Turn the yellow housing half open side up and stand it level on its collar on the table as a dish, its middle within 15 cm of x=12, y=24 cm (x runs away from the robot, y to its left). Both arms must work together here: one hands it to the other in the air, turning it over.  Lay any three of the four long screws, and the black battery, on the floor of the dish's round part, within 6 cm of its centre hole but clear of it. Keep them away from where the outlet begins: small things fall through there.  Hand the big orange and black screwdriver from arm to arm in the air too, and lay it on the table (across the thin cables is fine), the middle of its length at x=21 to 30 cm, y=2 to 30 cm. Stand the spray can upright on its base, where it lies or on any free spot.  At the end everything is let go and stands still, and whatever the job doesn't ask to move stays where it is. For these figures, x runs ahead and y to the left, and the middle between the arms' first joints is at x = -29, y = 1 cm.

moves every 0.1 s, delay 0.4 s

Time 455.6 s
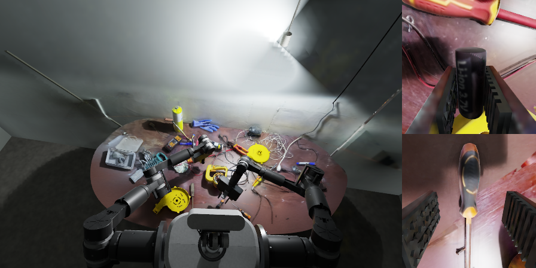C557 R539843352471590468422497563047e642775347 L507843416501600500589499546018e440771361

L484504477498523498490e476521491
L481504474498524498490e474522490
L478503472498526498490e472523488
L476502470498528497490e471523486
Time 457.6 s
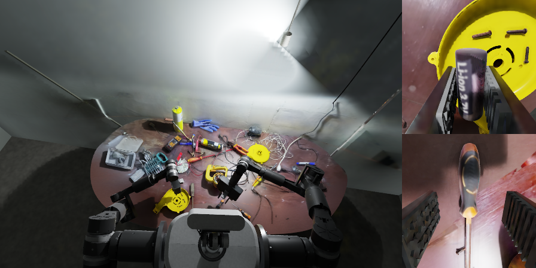C557 R539843352471590468422497563047e642775347 L465839366503599486534486407018e395802339

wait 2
L499515499e496504493
L497544497500500499490e489511482
L494551494e488512478
L494527494e494506489
L498507497
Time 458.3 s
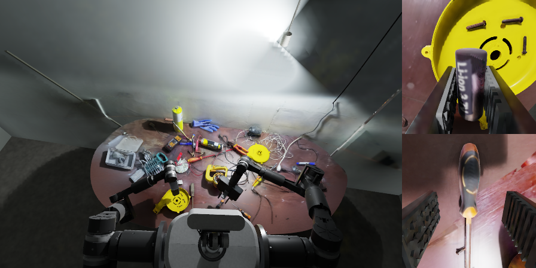C557 R539843352471590468422497563047e642775347 L465843366504599488532487406018e393803336

hold
hold
hold
L500500500500500500514
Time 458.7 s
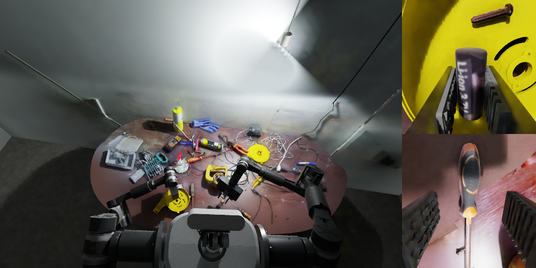C557 R539843352471590468422497563047e642775347 L464854364503599486532486406018e390806332

L500500500500500500510
hold
hold
hold
hold
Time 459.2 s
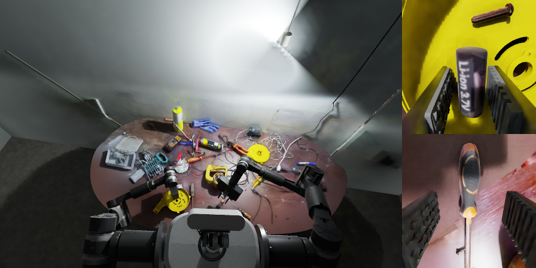C557 R539843352471590468422497563047e642775347 L463854364503599486532486406030e390805332

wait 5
L500492500498499501500e504498505
L501473500494498502500e512492516
L503451502492499503500e521486527
L503438504492500504500e527481532
L503440503493501504500e526480530
L503458503496502502500e518485521
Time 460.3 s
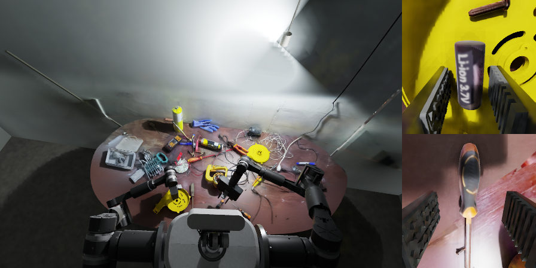C557 R539843352471590468422497563047e642775347 L463849363501598482534482407029e393803335

L503482503e508494509
L501496502
hold
hold
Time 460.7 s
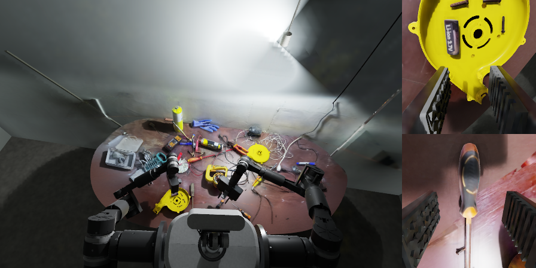C557 R539843352471590468422497563047e642775347 L463827363494596471534475409029e400798344

hold
R499517500e498507496
R497549498e494521487
R498556494e493525484
R500531493e496514490
R500507497
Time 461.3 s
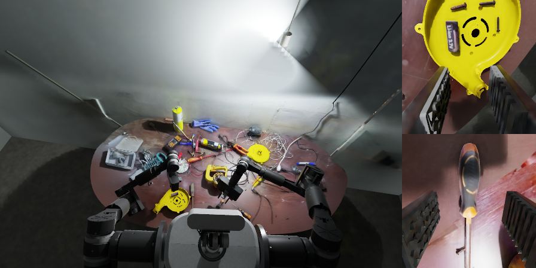C557 R538844352470590468422496562047e641777346 L463826364494596471534475409029e402797346

hold
hold
hold
R500500500500501500460 L501500500500500500519
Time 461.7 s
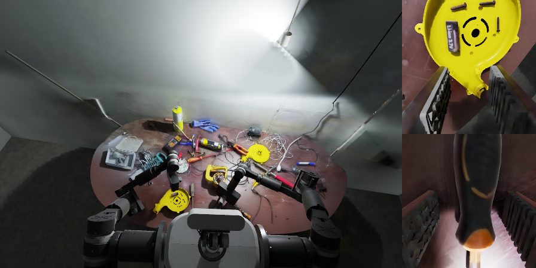C557 R538859350471590467422497562047e639783343 L463826364494596471534475409029e402797346

R500500500500501500460 L500500500500500500519
R500500500500500500469 L500500500500500500506
R500500500500500500476
R500500500500500500476
R500500500500500500476
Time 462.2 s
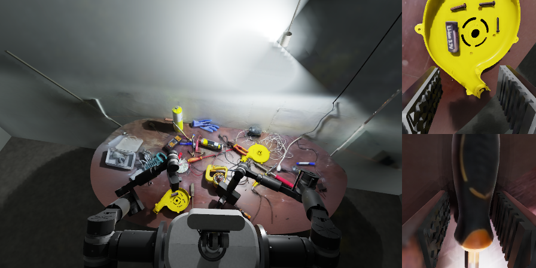C557 R538859350471590467422497562025e639783343 L463826364494596471534475409047e402797346

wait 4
R500488500e502495503
R500466500e505487508
R500463501e506485510
R500480503e503491505
R500495502
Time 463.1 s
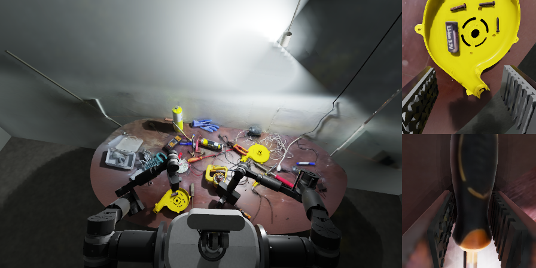C557 R538858350471590467422498563025e639782343 L463826364494596471534475409047e402797346

hold
hold
hold
R499500501501501500490e499501499
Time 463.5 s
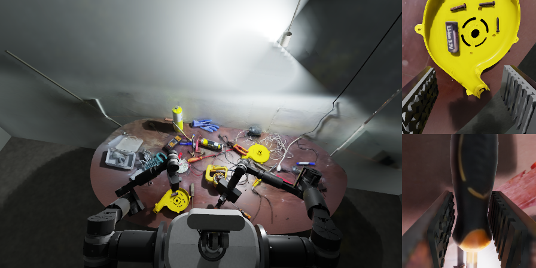C557 R538848350471590468422497562025e640779346 L463826364494596471534475409047e402797346

R494498503502503499490e495504499
R486495506504506498490e488507499
R478491511507509498490e482510498
R472487515509513498490e477512497
R468482519509516499490e474513496
R465476524510519501490e471514495
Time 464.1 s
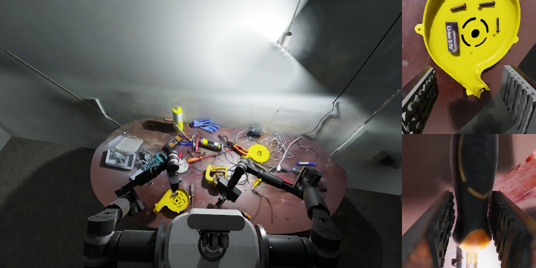C557 R536847353471592473426497567025e638780345 L463826364494596471534475409047e402797346

R465472527511523502490e469515493
R467467529511526504490e468515492
R470464530509527506490e469513491
R475462531508528508490e470512491
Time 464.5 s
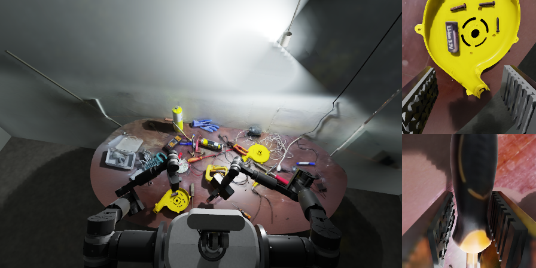C557 R523839365470595497448486584025e626785344 L463826364494596471534475409047e402797346

R480462529507527509490e473510491
R486465525506524509490e475508492
R491471521504520508490e480506493
R495478515502515506490e484504494
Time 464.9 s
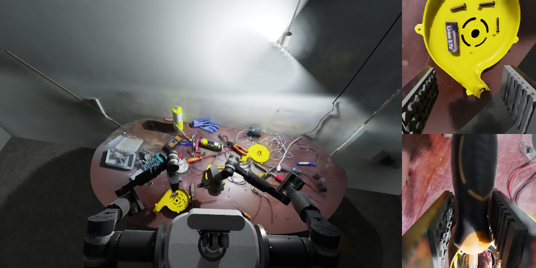C557 R513824379468591524488471595025e615790341 L463826364494596471534475409047e402797346

R497486509501509504490e490503496
R498494503501504502490e496501498
hold
hold
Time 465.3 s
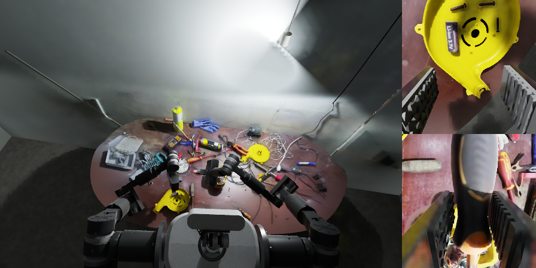C557 R510814387467587538516466592025e608793339 L463826364494596471534475409047e402797346

hold
hold
L502498503500500499500e501499501
L508492510501503495500e505496504
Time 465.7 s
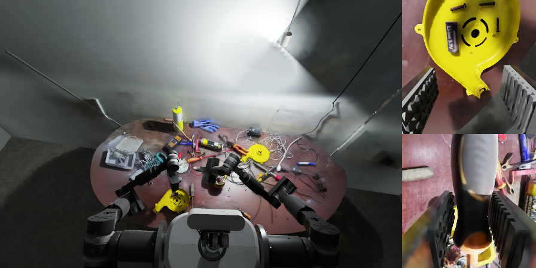C557 R510812388467586539519465592025e606793339 L463826364494596471534475409047e403796346

L516484520501506491500e510493509
L523477529502508488500e515488513
L528470535503510484500e518485516
L531464537504512482500e520483517
L532460538505512481500e522481517
L532458536505512482500e522480516
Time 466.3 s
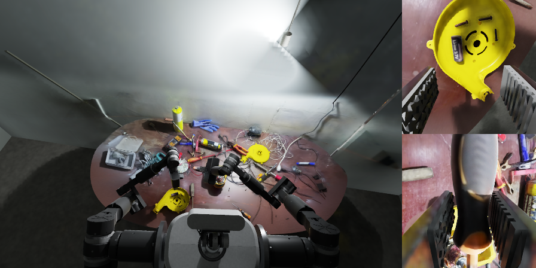C557 R510812388467586540519465592025e606793339 L469821371503596472523472407047e406794349

L529460531506512483500e521481515
L525464525506510485500e517484511
L519472518504507489500e514487508
L512482511503504493500e509491505
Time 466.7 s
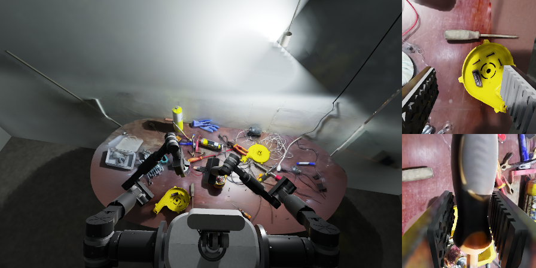C557 R510812388467586540519465592025e606793339 L483805386524594475496475403047e414787355

L505492504501502497500e503497502
hold
hold
hold
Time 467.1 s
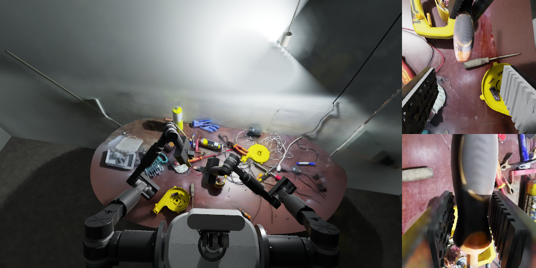C557 R510812388467586540519465592025e606793339 L491794393537590477481483403047e420782358

hold
L509521497e502510493
L527558489e507528478
L529566483499502500500e509532474
L515537486e506518485
L503509494
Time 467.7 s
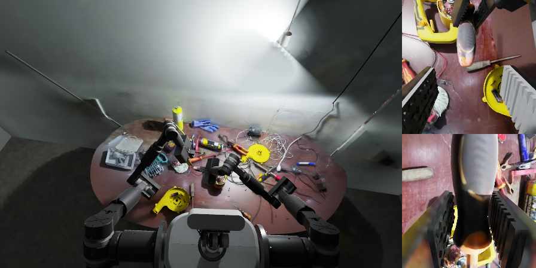C557 R510812388467586540519465592025e606793339 L495799393539589478481484403047e421785356

hold
hold
hold
L500500500500499500460
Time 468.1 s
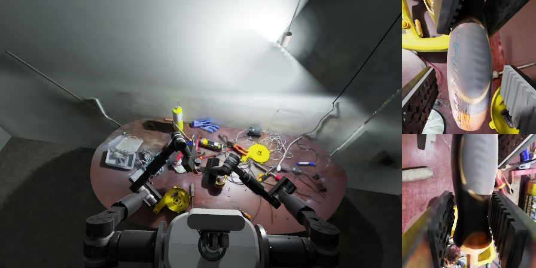C557 R510812388467586540519465592025e606793339 L500813389538589476479483404048e423790351

L500500500500499500460
L500500500500500500469
L500500500500500500475
L500500500500500500476
L500500500500500500476
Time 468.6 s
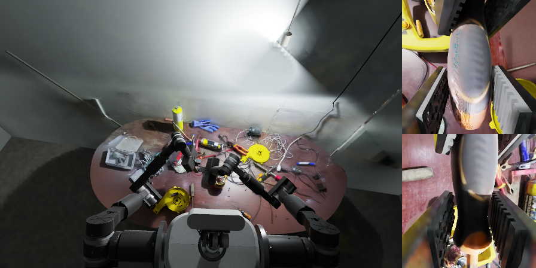C557 R510812388467586540519465592025e606793339 L500812390538589476480483404026e423790351

R500501499499500500540
R500501500500500500540
R500500500500500500539
R500500499500499500518
hold
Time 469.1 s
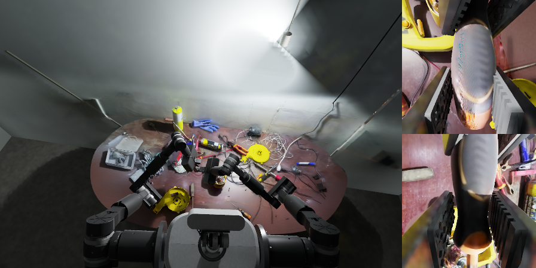C557 R510812388467586540519465592035e606793339 L500812390538589476480483404026e423790351

hold
hold
hold
hold
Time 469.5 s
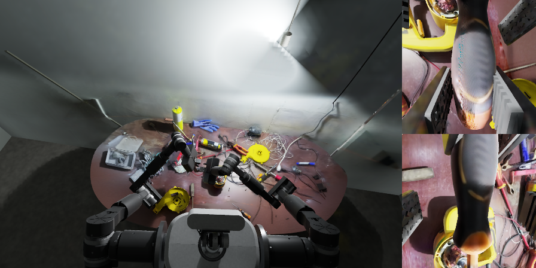C557 R510812388467586540519465592073e606793339 L500812390538589476480483404026e423790351

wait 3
R505483494e499495505
R517454481e500487513
R520449479e500485514
R510472492e500492508
R502493500
hold
hold
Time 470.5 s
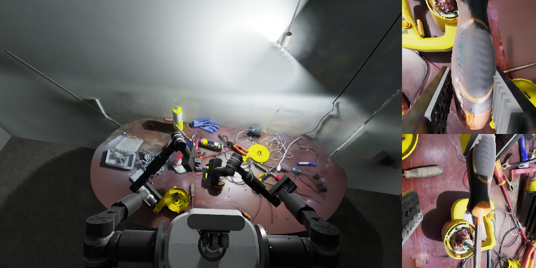C557 R515799380467586539518466592073e606791341 L500812390538589476480483404026e423790351

hold
L499502501500498501490e499501499
L496509504501494502490e495505496
L492517507502488504490e489510492
L488524508503483505490e484515487
L484529508505479505490e479519483
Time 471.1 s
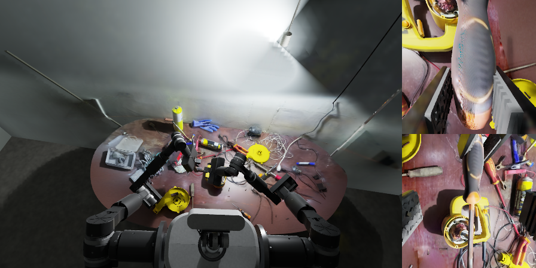C557 R515797380467586540518465592073e606789343 L500813390538590477482483403026e421792350

L482531507505477504490e476520479
L481531505505476503490e475521477
L481529504506475502490e474520475
L482526501506477501490e474519474
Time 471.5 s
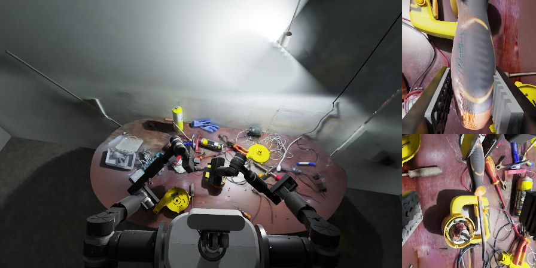C557 R515797380467586540518465592073e606789343 L496821394537593491507488401026e417796346

L484522497506479499490e474517473
L486517494506481497490e475515474
L489513492505484496490e477513476
L492509492504488496490e482510480
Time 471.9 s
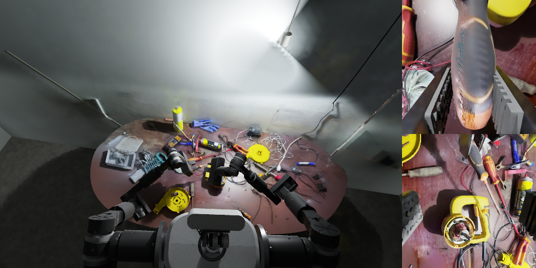C557 R515797380467586540518465592073e606789343 L489832398534593514544497410026e407804337

L494506493503491497490e486507485
L496504495501495498490e492504491
L498502497e496502496
hold
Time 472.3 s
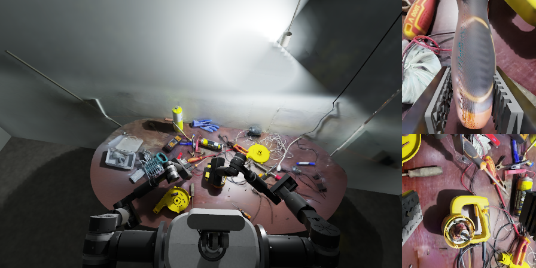C557 R515797380467586540518465592073e606789343 L485836396535589530565500424026e398809329

hold
hold
hold
L502521502e500504493
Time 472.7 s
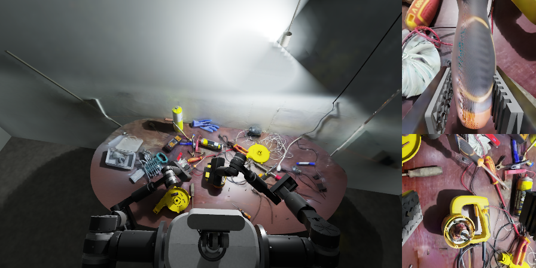C557 R515797380467586540518465592073e606789343 L484837395535588532568500427026e395811325

L503559503499500501490e499510481
L499568498e499511478
L497538496e499506488
L499510497
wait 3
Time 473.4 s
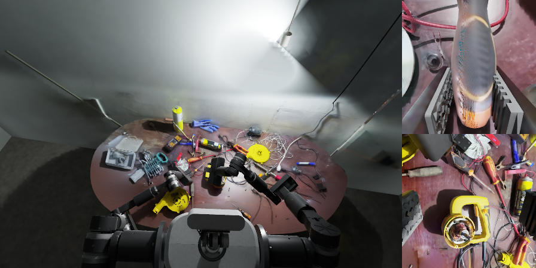C557 R515797380467586540518465592073e606789343 L485858395534589531568499427026e395813320

L500500500500500500514
L500500500500500500514
L500500500500500500509
hold
hold
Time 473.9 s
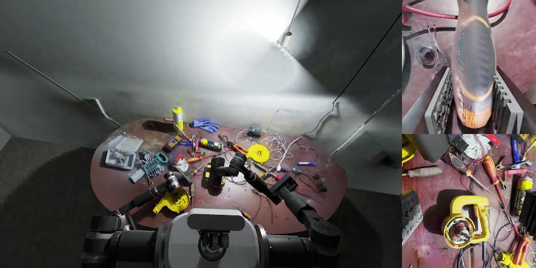C557 R515797380467586540518465592073e606789343 L485858395534589531568500427030e395814319

hold
hold
hold
hold
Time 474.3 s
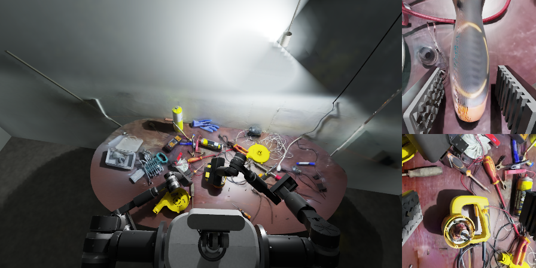C557 R515797380467586540518465592073e606789343 L484858395533589531568500427039e395813321

hold
L500496501499500501500e502499504
L499487502496499501500e506495513
L499474503493498502500e510490522
L499461503492498503500e514485531
L500452501492499504500e517481536
L499450499492501505500e517479536
L498452497493502505500e517479533
L499459498495502503500e514482526
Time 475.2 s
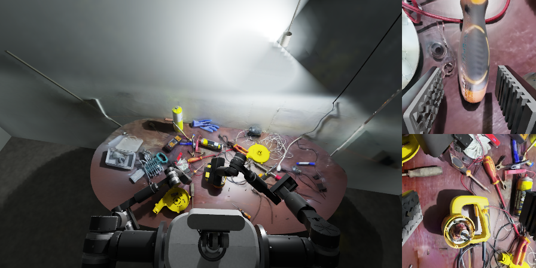C557 R515797380467586540518465592073e606789343 L483849394529593523570496428039e398810327

L499475499497501502500e508489516
L501489501e504495507
L501497500
hold
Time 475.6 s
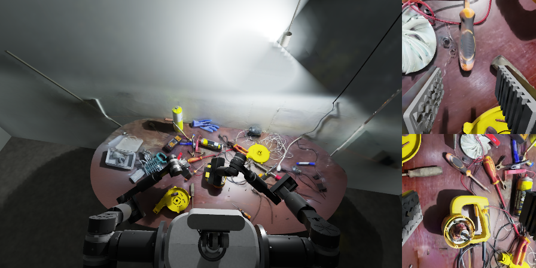C557 R515797380467586540518465592073e606789343 L481831392522597511569493428039e404803338

hold
hold
hold
R499501504e499500500
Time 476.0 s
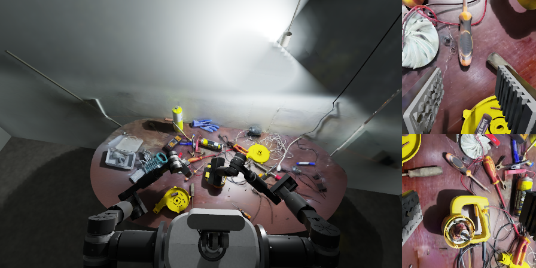C557 R515797380467586540518465592073e606789343 L481828392521597510569493428039e406801341

R496505514498499501500e499500500
R494510527496497502500e500501500
R494516540496497503500e502502499
R497522551495498505500e503502499
R502527559495498507500e504503499
R508531566496499509500e505503498
R516535568497501509500e505503499
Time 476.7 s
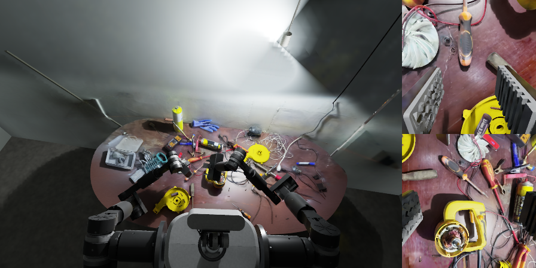C557 R513802394461585534515469594073e607789342 L481828392521597510569493428039e406801341

R524539568498503509500e504503499
R529541564499505509500e504503499
R534542557500506509500e505503499
R536541548500507507500e505503499
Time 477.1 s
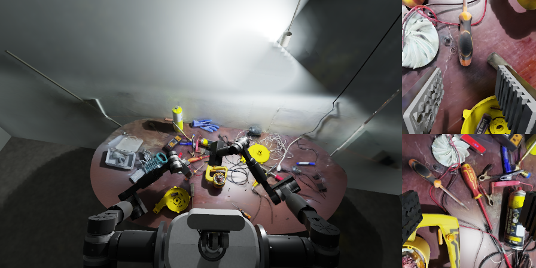C557 R516812418451581531516474595073e608790342 L481828392521597510569493428039e406801341

R534535537500507504500e503502499
R527527526500505503500e503501500
R516517514500503502500e502501499
R506507505e501501499
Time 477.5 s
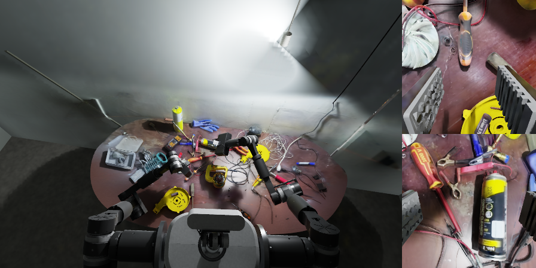C557 R530829443443574536526475593073e610791342 L481828392521597510569493428039e406801341

R501502501
hold
hold
hold
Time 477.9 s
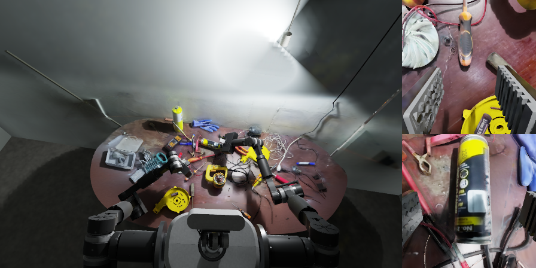C557 R538836450443573539531475592073e610791342 L481828392521597510569493428039e406801341

R499503503e498499500
R497513511501501501500e491494505
R494524518e483488510
R490531516e477482514
R486532511e476479514
R486529504498499500500e478481512
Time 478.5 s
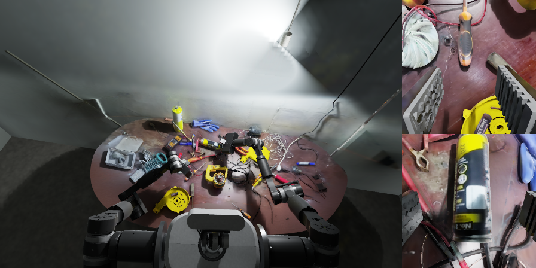C557 R538842453443572540531475591073e608789343 L481828392521597510569493428039e406801341

R489519499e485486508
R493505499e494495503
hold
hold
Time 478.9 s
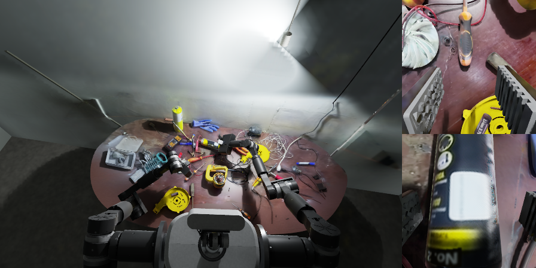C557 R534855457443573538531475592073e601784347 L481828392521597510569493428039e406801341

hold
hold
R500500500500500500460 L501500500500500500540
R500500500500500500460 L500500500500500500540
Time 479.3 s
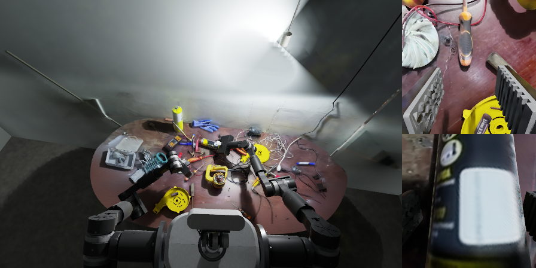C557 R533855457443573538531476592073e599782348 L481828392521597510569493428039e406801341

R500500500500500500460 L500500500500500500524
R500500500500500500460
R500500500500500500460
R500500500500500500460
hold
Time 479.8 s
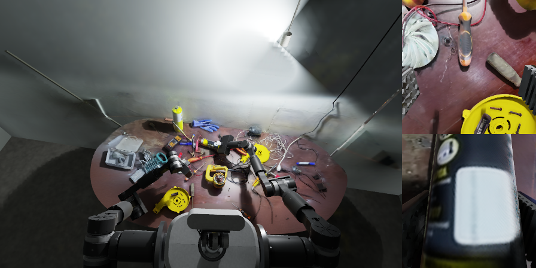C557 R533855457443572538531476592052e599782348 L481828392521597510569493428079e406801341

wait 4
R500495501e502502499
R501481502e507506497
R502466500501500500490e513510494
R501456496e518513492
R501458489e519513492
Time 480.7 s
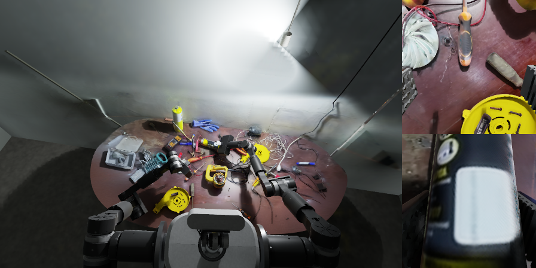C557 R533855456443573538531477592052e600783348 L481828392521597510569493428079e406801341

R500466486e516511493
R501480489e511507495
R501493495e505502498
hold
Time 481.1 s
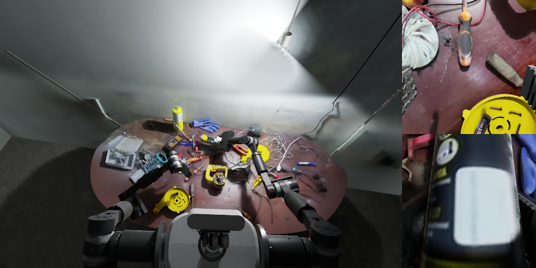C557 R532837455442572539531476592052e604785346 L481828392521597510569493428079e406801341

hold
hold
hold
R498500496497500502490e500500500
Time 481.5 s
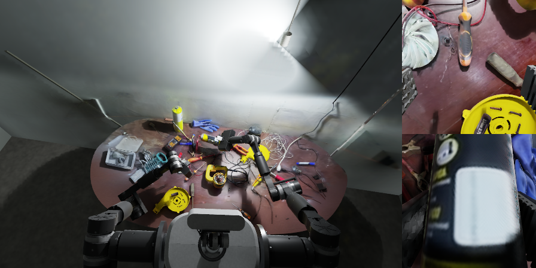C557 R532832452442572539531475592052e607788345 L481828392521597510569493428079e406801341

R495496485491501508490e500504497
R491489471483502516490e501510492
R490480460477501523490e502515488
R494469453474499528490e502517485
R501458450473498531490e503520482
R511450451475496531490e504520481
